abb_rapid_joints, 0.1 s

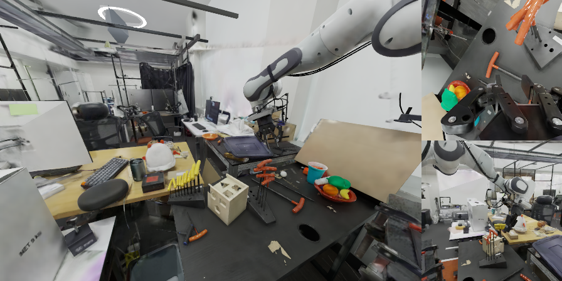R joints 3 53 -22 -70 14 90 51, 595 -120 302, -51 9 -86, 82 35 -45, 35. Camera 324 529 564, 71 -61 -35, -65 -76 1
MoveAbsJ [3.2,52.9,-21.6,-70.0,14.0,89.6,50.8], vmax, fine, tool0;
g_MoveTo 34.8;

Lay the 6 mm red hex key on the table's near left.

MoveAbsJ [5.0,53.7,-22.4,-68.4,15.9,86.9,62.1], vmax, fine, tool0;
g_MoveTo 34.4;
